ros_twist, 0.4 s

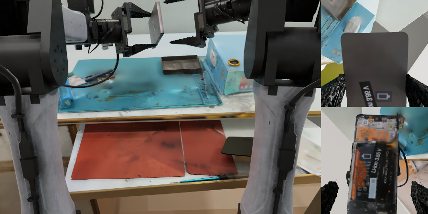R 469 -47 259, 29 90 -31, -58 -9 -81, 94. L 511 9 219, 40 -89 -20, 58 8 81, 75. Camera -149 -11 522, 76 0 -65, -2 -100 -2

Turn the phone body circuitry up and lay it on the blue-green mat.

right_twist: {linear: {x: 0.019, y: 0.047, z: -0.002}, angular: {x: -0.07, y: 0.08, z: -0.03}}
right_gripper: {position: 0.094}
left_twist: {linear: {x: 0.001, y: 0.001, z: -0.005}, angular: {x: 0.01, y: 0.03, z: 0.01}}
left_gripper: {position: 0.064}
